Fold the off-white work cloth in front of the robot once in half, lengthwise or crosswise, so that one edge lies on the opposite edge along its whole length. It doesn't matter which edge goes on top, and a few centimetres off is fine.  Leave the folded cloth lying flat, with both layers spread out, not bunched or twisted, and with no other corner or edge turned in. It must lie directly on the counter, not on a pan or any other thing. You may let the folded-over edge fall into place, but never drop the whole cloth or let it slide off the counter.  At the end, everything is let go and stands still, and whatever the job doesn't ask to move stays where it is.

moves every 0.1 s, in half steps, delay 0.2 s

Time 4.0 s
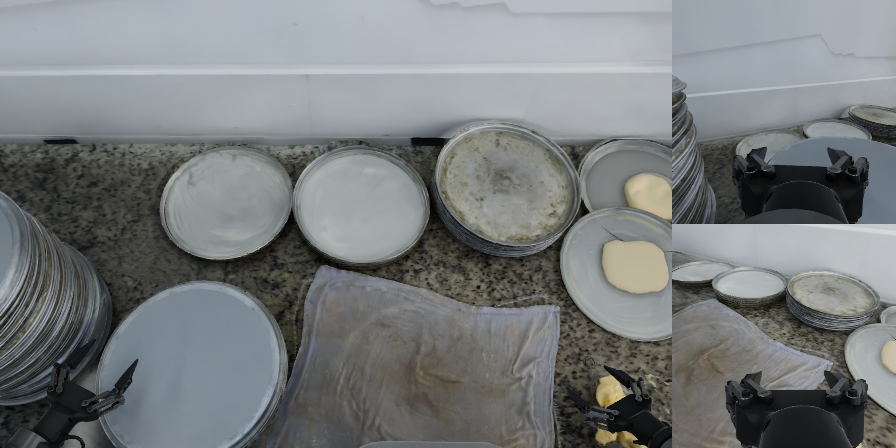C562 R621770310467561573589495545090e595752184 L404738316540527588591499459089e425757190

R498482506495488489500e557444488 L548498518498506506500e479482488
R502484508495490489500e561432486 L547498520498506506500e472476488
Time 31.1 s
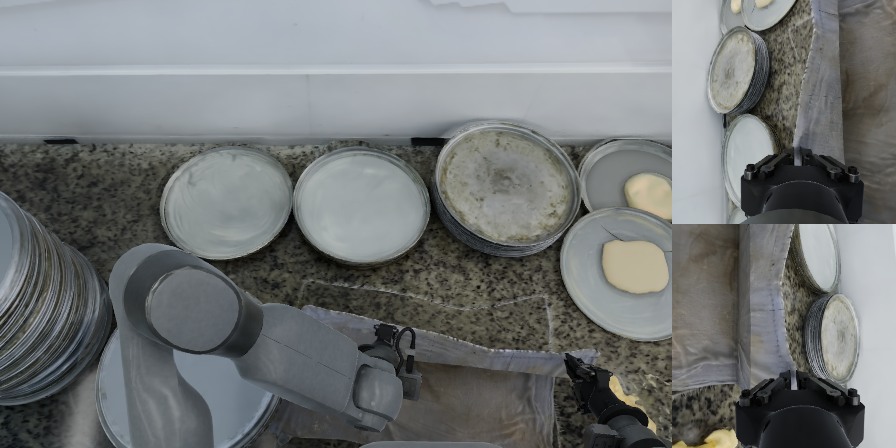C562 R612765319493566574509426567010e628680177 L528760330525578557490561421010e455633303

R495540433495502504500 L495536436479502503500
R495542433495500504500 L494538435479502503500
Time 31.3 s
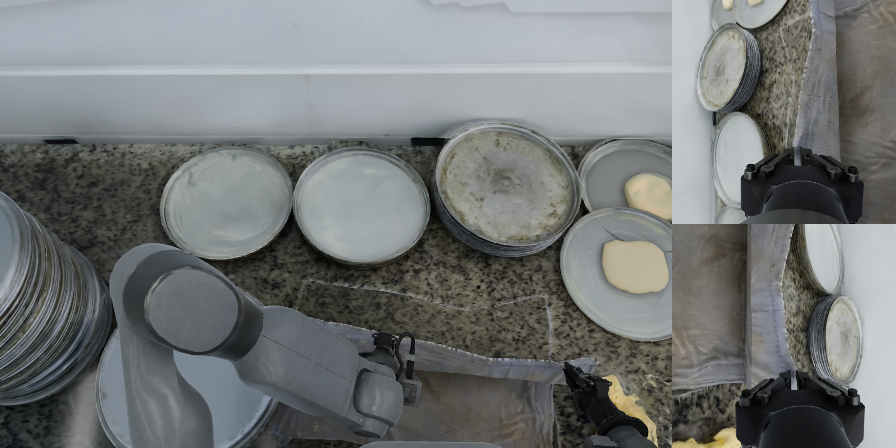C562 R611767313492567574508427567010e624678173 L527762324523582552490555417010e455634303

R496548439 L494542442479500503500
R498556443497500505500e478500480 L495550443479500503500
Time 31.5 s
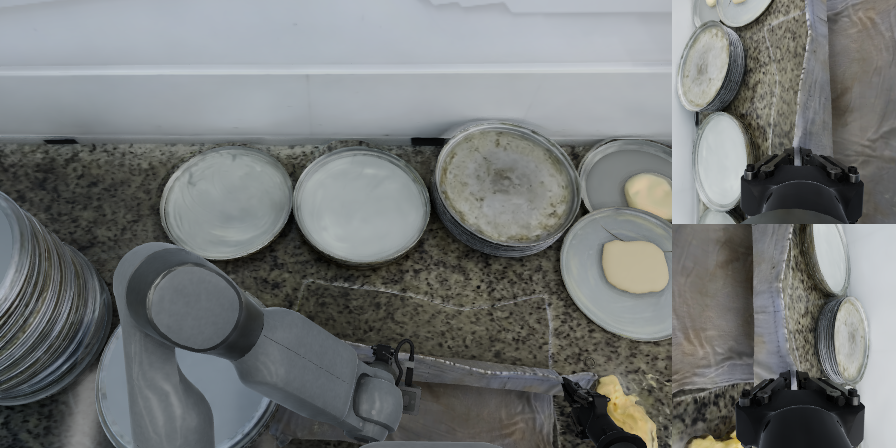C562 R610771307491568573509427568010e621675170 L526766318523586546489549413010e455635304

R497560444497500505500e482506483 L495552451480500501500
R500560454498500503500 L496556456479500503500
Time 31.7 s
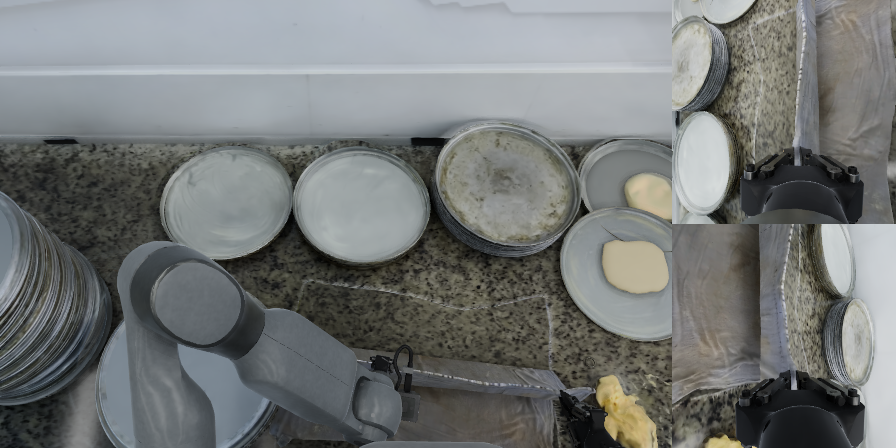C562 R610774303491568573508428568010e619674169 L525769313522589540489543411010e455637306

R498564457497498505500 L495560461476500503500
R500560464 L497554469479500503500e492552529
